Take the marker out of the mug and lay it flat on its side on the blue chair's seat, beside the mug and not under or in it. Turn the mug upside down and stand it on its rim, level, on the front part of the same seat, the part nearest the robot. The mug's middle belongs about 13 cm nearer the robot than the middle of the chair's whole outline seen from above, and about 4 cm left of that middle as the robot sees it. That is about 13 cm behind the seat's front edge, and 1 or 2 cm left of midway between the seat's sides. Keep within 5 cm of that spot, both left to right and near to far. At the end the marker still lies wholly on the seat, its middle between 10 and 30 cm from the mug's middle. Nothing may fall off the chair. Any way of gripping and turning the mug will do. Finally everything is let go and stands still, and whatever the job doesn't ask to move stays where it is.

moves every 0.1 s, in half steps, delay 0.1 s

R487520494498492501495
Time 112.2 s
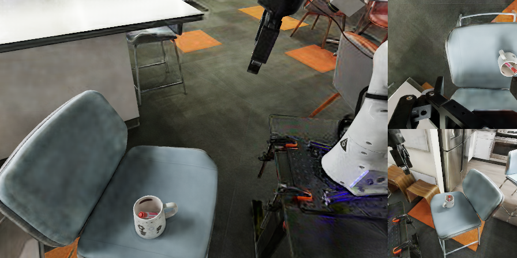C543 R533558367492597521470518406089e658488355

R471540488497484502500
R455562481496474500491
R448576478493468500495
R455566481493472500500
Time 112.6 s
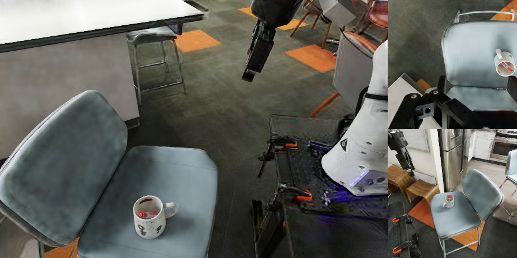C543 R528565365489597520479517404078e656487356

R452566480493470500495
R448566478491468501495
R445572476491464501500
R442578475491464501495
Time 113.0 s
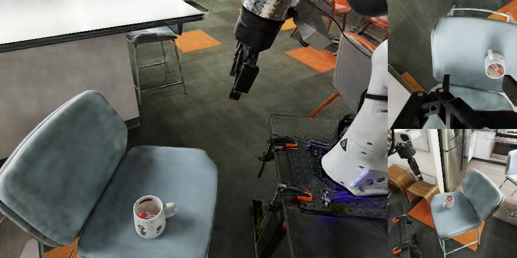C543 R521575362486598515493515401073e648483359

R441582473491464501495
R440582472491464501500
R440582472491464501494
R438582473491464501494
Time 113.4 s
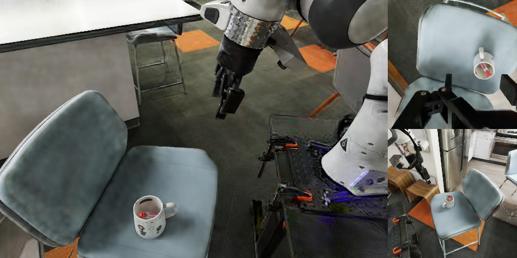C543 R513587359482598510510512401067e636481361

R437582471491464501500
R437582471490464499495
R434580471488464500495
R431578473489464502500
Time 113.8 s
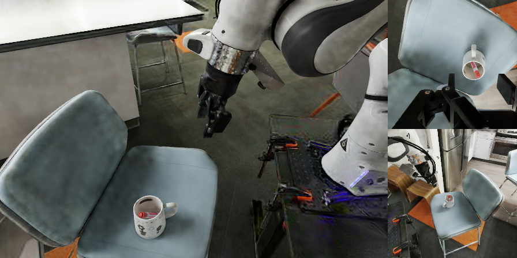C543 R506599355481598503528508404056e622479363

R426578473491464501495
R426580473492464503495
R425580471492462503500
R424582472492462503495
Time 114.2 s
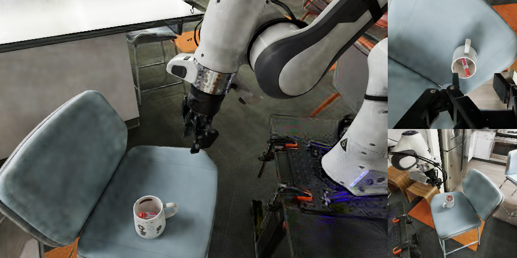C543 R498610352480598496544505410051e607481364

R425582474492464503495
R423582475492464503500
R422582474492464503495
R423582471493464504495
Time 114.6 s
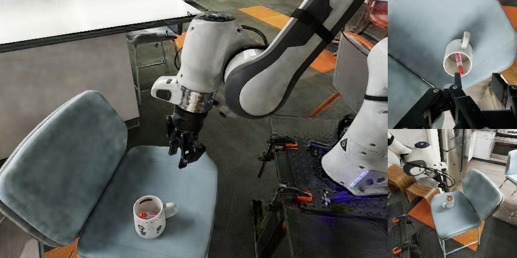C543 R490622348481598489559502420046e591486364

R421584472492466505500
R425586474492468505500
R427588475490472504500
R430586475493474504500
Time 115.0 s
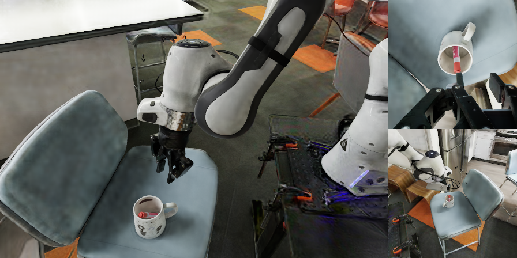C543 R482635345483597483572501430041e577493365

R436582477493478504500
R443574477493482504500
R449562480493486504500
R457548484495488503500
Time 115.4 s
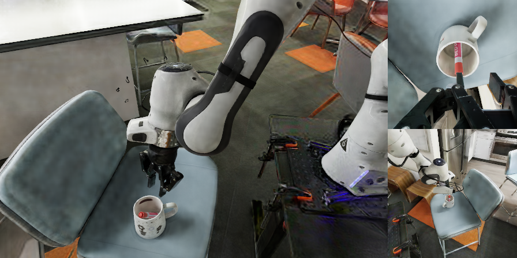C543 R477645342484597480578500437041e567501366

R464538487496492505500
R469530491496494505500
R474524493498494504500
R477520493498496504500
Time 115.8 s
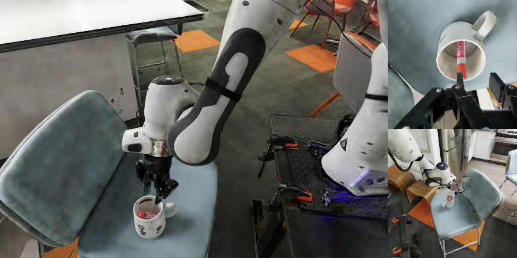C543 R474652340485596478579499439041e562507367

R478518495498496504500
R480518494498496504500
R480518494499496506500
R481514496
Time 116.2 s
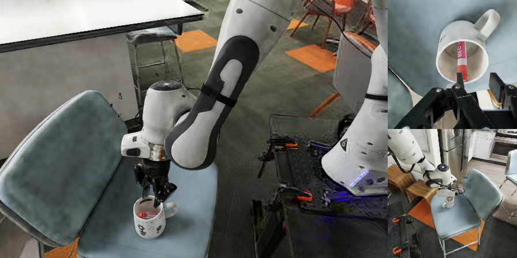C543 R473655339485596478580499440041e559509367

R483510499
R486504500
R486500500
R486498500
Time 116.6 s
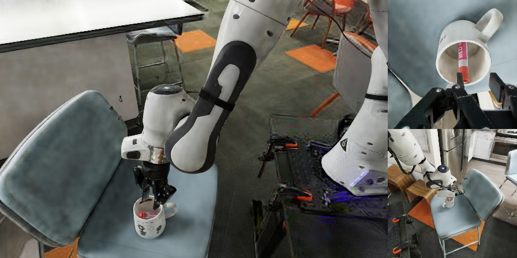C543 R473656339484596478580499440041e558510367

R486498500
R488500500
R492500503
R497502502
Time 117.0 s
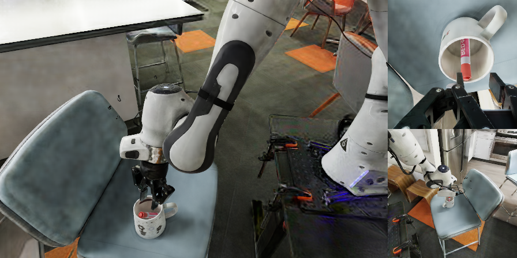C543 R471656339483596477581500441041e558511368

hold
hold
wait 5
R497516499502500499491
R492536498502502499491
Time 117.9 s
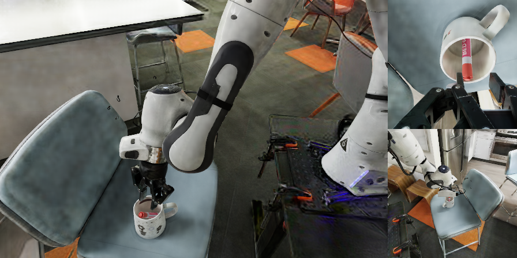C543 R471656339483596477581500441039e557512369

R486560492500502500493
R479580489
R480586487
R479582482
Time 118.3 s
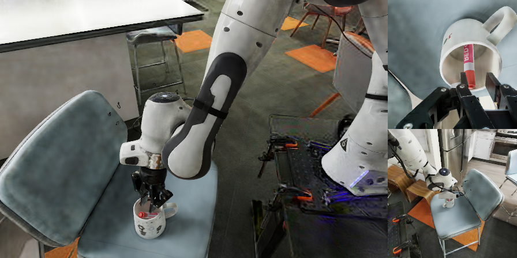C543 R470663338483596477581500441032e554516369

R480564484
R482544486
R485524491502502499468
R490512495502502499468
